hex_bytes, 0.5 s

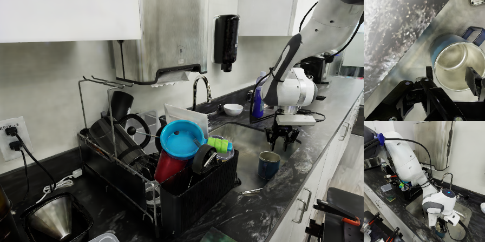R 420 465 841, 0 100 -2, -100 0 5, 49. Camera 465, 0 37 93, 100 1 0

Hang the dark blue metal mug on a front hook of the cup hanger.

7FE8059497FF80080A712
